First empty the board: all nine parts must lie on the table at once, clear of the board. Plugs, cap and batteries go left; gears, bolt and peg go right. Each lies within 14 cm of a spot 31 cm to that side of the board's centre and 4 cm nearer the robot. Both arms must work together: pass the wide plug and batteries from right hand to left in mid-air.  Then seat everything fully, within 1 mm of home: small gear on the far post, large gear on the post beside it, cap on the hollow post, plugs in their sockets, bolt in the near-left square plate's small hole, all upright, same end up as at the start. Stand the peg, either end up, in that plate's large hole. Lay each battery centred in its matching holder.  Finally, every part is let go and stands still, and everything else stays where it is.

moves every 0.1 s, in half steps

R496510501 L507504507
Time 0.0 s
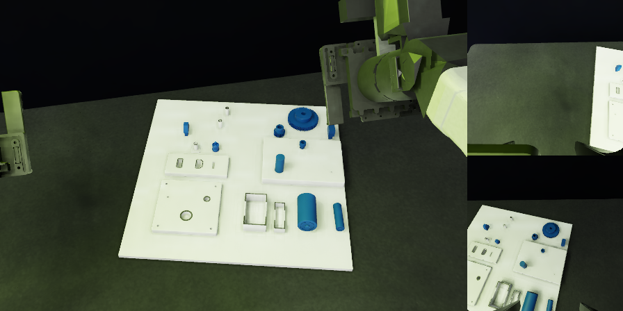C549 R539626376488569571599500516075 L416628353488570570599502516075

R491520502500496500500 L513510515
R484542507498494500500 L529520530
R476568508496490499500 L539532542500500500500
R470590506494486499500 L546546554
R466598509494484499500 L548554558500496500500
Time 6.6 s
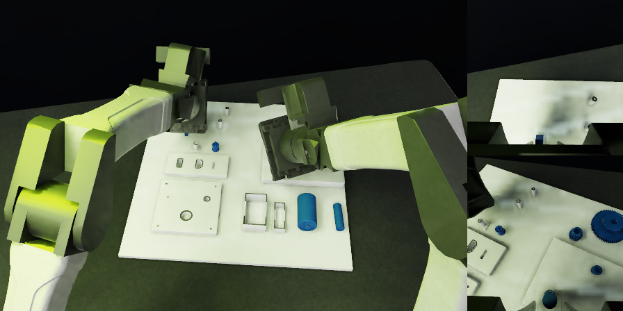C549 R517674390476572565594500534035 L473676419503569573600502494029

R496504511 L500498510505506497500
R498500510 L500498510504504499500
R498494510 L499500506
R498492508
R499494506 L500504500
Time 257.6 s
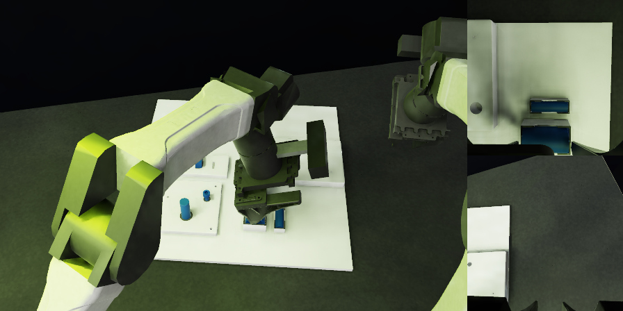C549 R568656389508583556599500485030 L504673369531595499492502400064

L499500496
L499500496
L499500496
hold
hold
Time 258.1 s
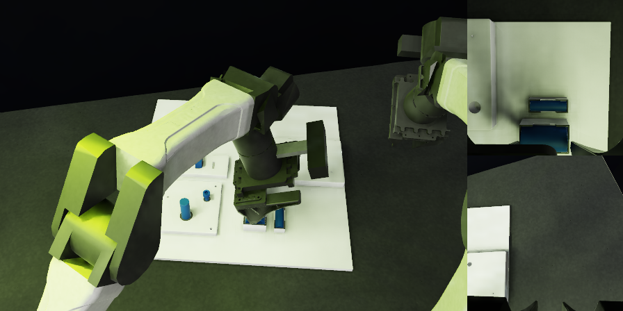C549 R568656389508583556599500485030 L504673369530595498492501400063

hold
hold
hold
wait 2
R502500500500500500514 L502502500498500500510
R500498500500500500514 L500502500498500500510
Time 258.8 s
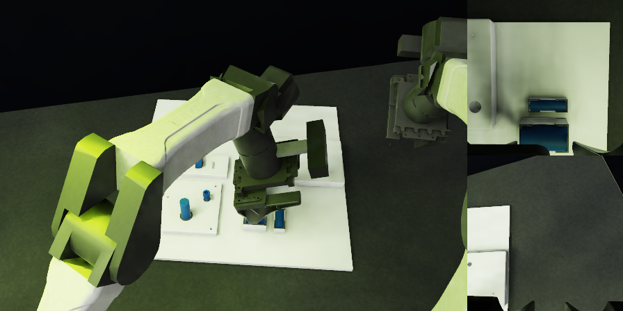C549 R568656389508583556599500485042 L504672369531595499492501400072

R500500500500500500506 L500504500498500500506
L498510498
L499512496
L499512496
L498512498
L496502497
L496494497
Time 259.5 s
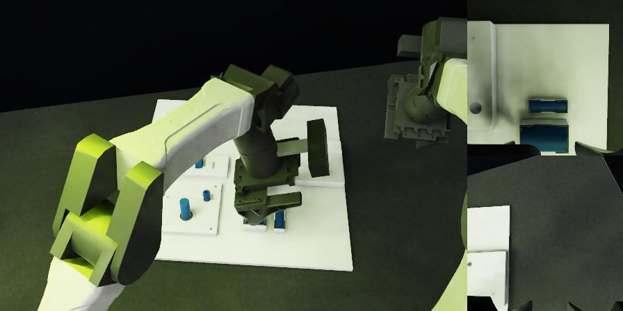C549 R568656389508583556599500485044 L504672369531595498491500400074

L496468497500498502500
L498446500502496500500
R493500503502496500500 L494442499504484499500
R486500507502492500500 L487454493502474500500
R473502513504486501500 L478466486500460502500
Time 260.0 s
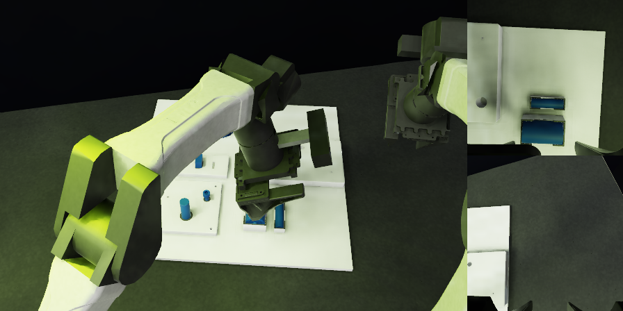C549 R568656389508583556599500485044 L504668368530595497498498400074

R462504519506480501500 L474460489502452500500
R442506527510468502500 L476452497508446500500
R428508533511462504500 L480448508513444496500
R420514535511456504500 L481450513515442497500
R413520536511454504500 L482456511515442497500
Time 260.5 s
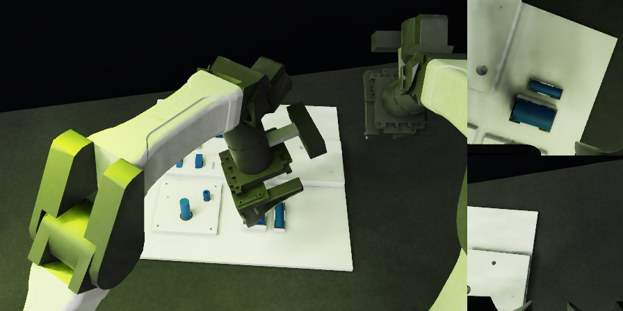C549 R557655394496579561600502503044 L499666364527596503527495404074

R409524537511452504500 L480458508515440497500
R407522537511450506500 L480460508513440496500
R407520537511450506500 L480458510515440497500
R409516539513450505500 L482458511515440497500
R406508543515448505500 L480458508515440499500
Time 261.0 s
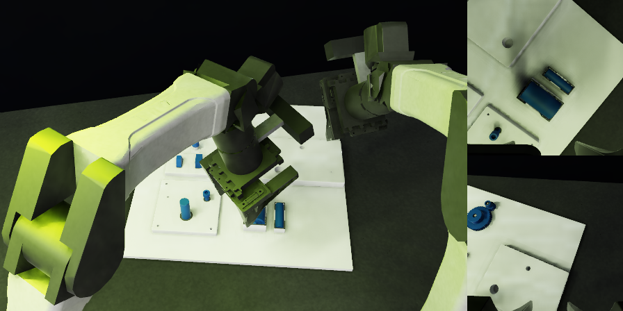C549 R541660399476576560595505532044 L495664362523596512557496418074

R405500548519448506500 L478458506513440498500
R406492553521448506500 L478458506513440496500
R406492553521448506500 L476460506513440496500
R404494550521448508500 L475462505513440498500
R403498546519448508500 L476462506513440498500
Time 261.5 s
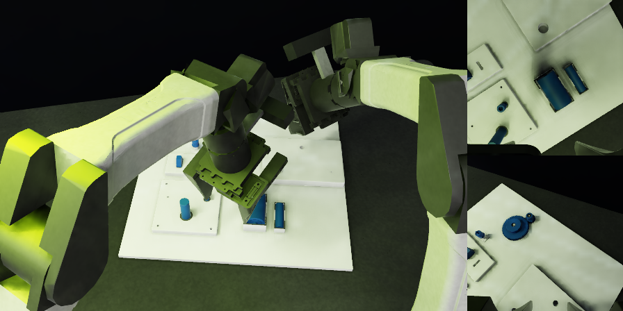C549 R524662407456570556581505559044 L492662360517597519581498441074

R402502544519448508500 L477462504513440498500
R400502541519448508500 L475462501513440498500
R404506540517456505500 L475462501513446498500
R413510536513464505500 L477464502513452498500
R425510530511474504500 L479466504513460498500
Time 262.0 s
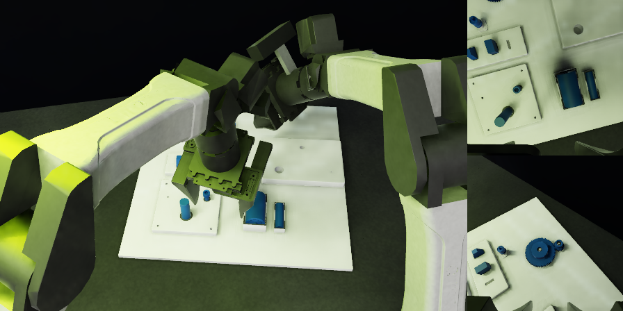C549 R508664414440565547563502578044 L489659359509597524595499468074

R440510525509480504500 L481470502511466498500
R453510521507486504500 L483472503510472500500
R459508520505490503500 L485472503510476500500
R466508520505494503500 L485472501510480500500
R466508516505494503500 L484472499508482500500
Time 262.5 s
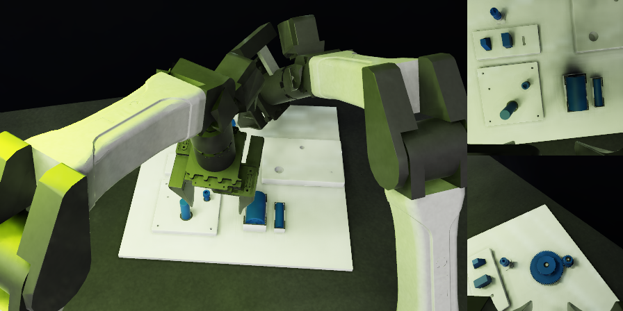C549 R501666416437563544558501581044 L488659359506596526598499481074

R469508514 L484472499508484500500
R470508517 L484472499508484502500
R472506517 L484472499508484502500
R472508517 L482472497508484502500
R479506514 L484472499508486502500
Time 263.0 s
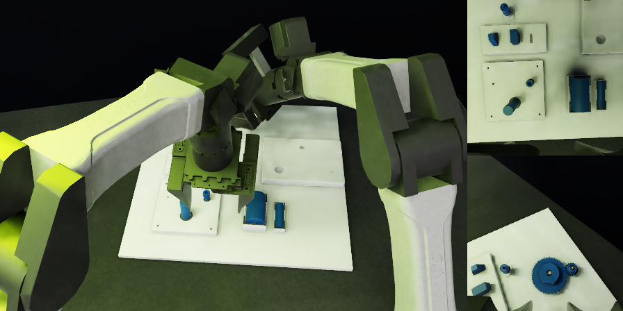C549 R498667417435563544557501582044 L487659358504596527599499488074

R484506511 L484472499508490502500
R488504510 L486472499508492502500
R490504510 L487472502508494500500
R490504510 L487472502510496500500
R490504510 L487472502510496500500
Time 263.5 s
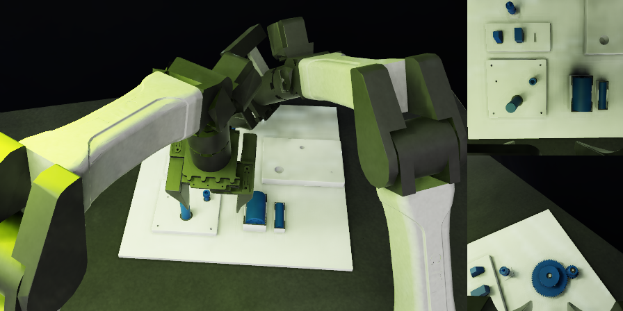C549 R497668418435562544557501582044 L486658358503596527600500490074

R491504506 L489476502508496500500
R493502503 L495486505506498499500
L497498504
L500506502
L502506500
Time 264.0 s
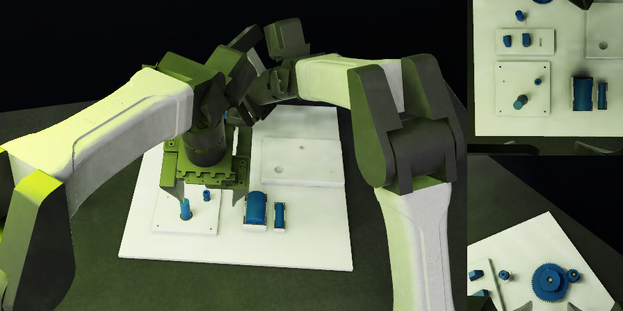C549 R496668419435562544556500583044 L485655358502595530600500492074

L504506501
L504504503
L504502503
L504502503
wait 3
R491504506
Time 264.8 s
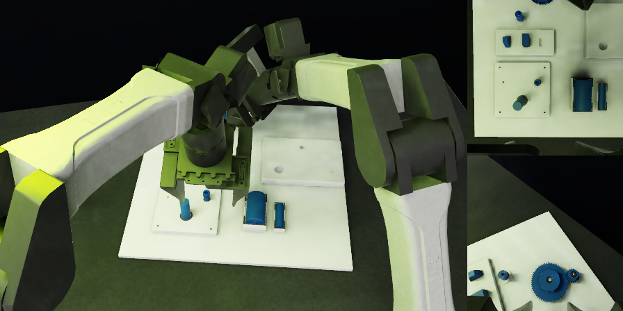C549 R496668419435562544557500582044 L485655358503595531600500492074

R483506515
R471510521
R466512518
R471512511
R479516504
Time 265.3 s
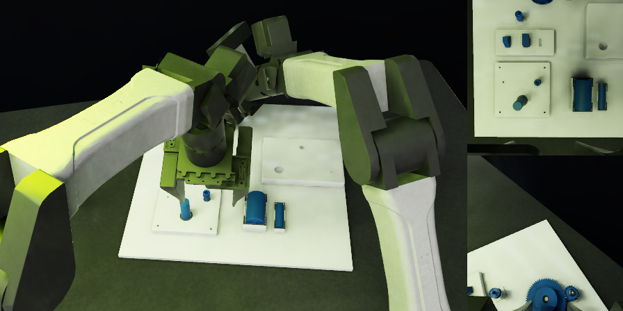C549 R491669423435561545556499583044 L485655358503595531600500492074

R487520502
R492522500
R494518499
R494516499
R492512498
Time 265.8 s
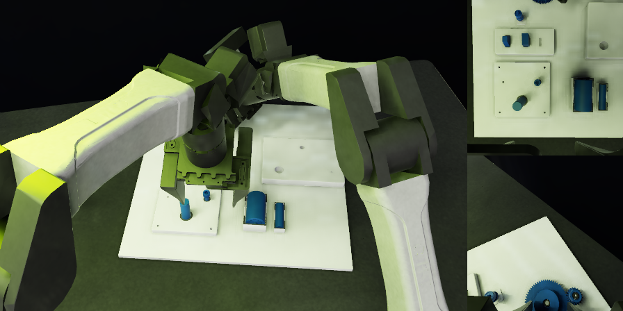C549 R490673424435562544557500582044 L485655358502595530600500492074

R494510501
R494510501
R494510501
R494508499
R494506499
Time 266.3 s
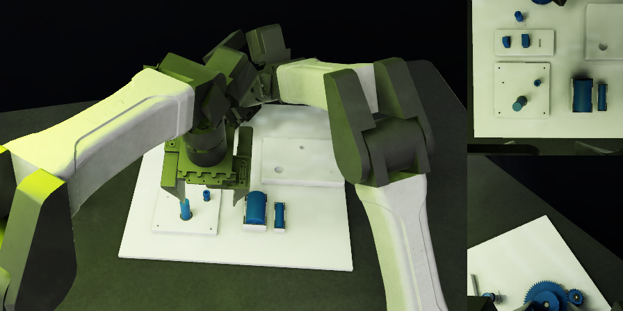C549 R489675424435562545557500582044 L485655358503595531600500492074

R495502497
R496502497
R496502497
R496504497
R496504497
R496504497
R498504498
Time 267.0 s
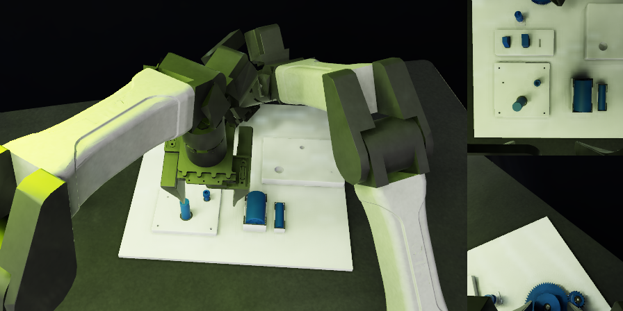C549 R489674424435562545557500582044 L485655358503595531600500492074

R500504498
R502504498
R502502498
R502502498
hold
R502502498498500500494
R502502498498500500494
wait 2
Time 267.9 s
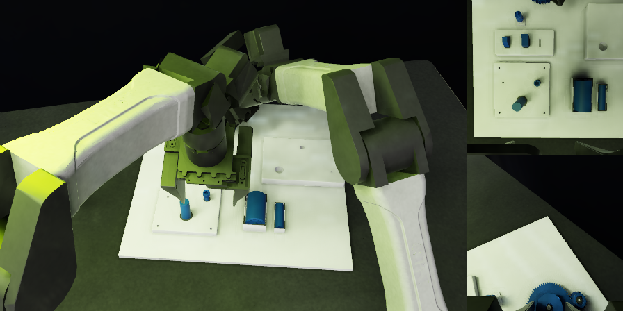C549 R489675424435562544557500583038 L485655358503595531600500492074

hold
hold
hold
hold
hold
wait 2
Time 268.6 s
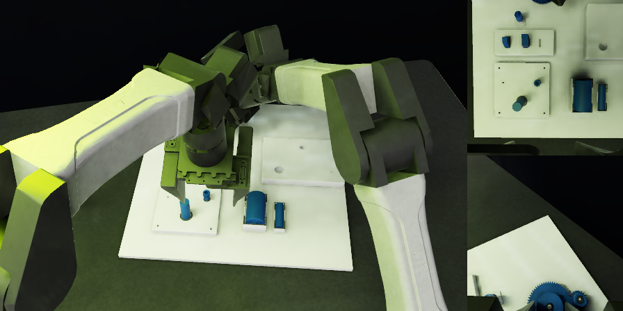C549 R489675424435562544557501582037 L485655358503595531600500492074

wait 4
R498498502500502500500
R498498500498504502500
hold
R498500498495506503500
R498500498495504503500
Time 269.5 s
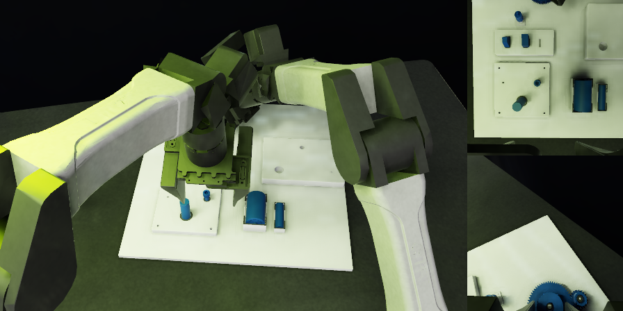C549 R489675424435562544558502582037 L485655358503595531600500492074

R498500498495504503500
hold
hold
R498500498498504502500
hold
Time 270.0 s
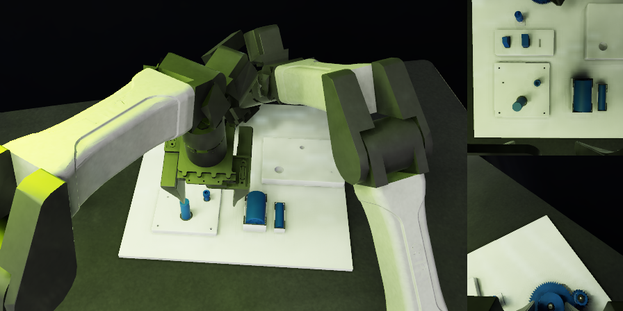C549 R488675424435562544559504581037 L485655358503595531600500492074

hold
hold
hold
hold
R498500498500500502500
R498500498498502502500
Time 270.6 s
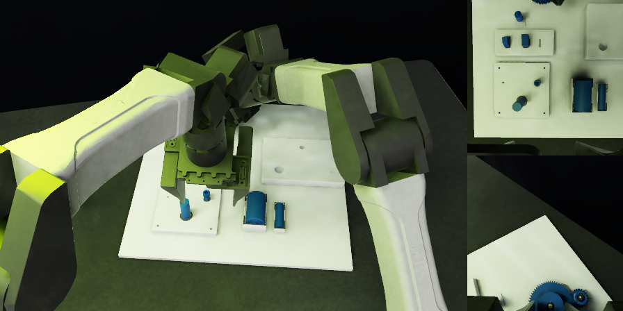C549 R489675424436563544560505580037 L485655358503595531600500492074

hold
R498500498497502504500
hold
R498500498
hold
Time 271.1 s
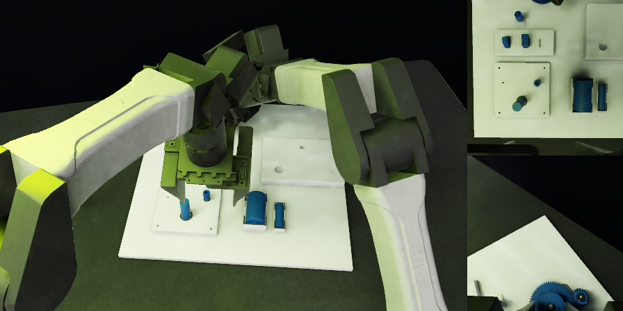C549 R488675423436562545561507579037 L485655358503595531600500492074

hold
hold
hold
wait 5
R500496500498500500506
R500496500500500500506
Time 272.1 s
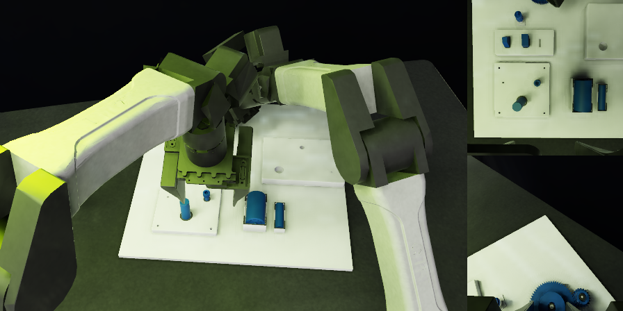C549 R488675423435562544561507579042 L485655358503595531600500492074

R502490500
R502486502
R502478502
R504468503
R504460501
R506452499
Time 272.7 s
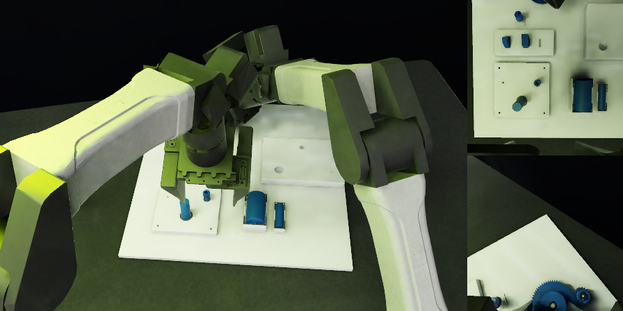C549 R488675423435563543561508579044 L485655358503595531600500492074

R516444501502508498500
R524436503505512497500
R533436507507518493500
R539444508508522491500
R540462506506522491500
